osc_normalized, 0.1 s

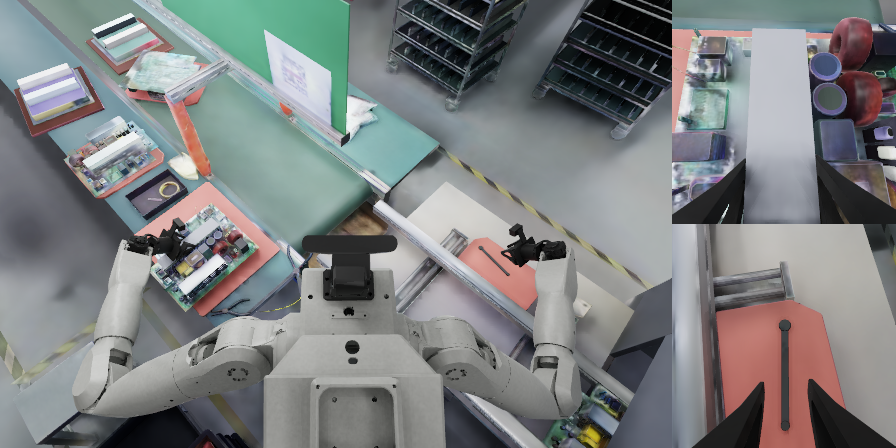R 452 -621 191, 47 34 -82, 59 -81 0, 34. L 473 554 201, 47 -47 -75, -69 -72 1, 50. Camera -178 37 1458, 50 -2 -86, 0 -100 2

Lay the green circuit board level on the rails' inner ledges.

[0.000, 0.000, 0.000, 0.000, 0.000, 0.000, 0.22, 0.000, 0.000, 0.000, 0.000, 0.000, 0.000, 0.82]
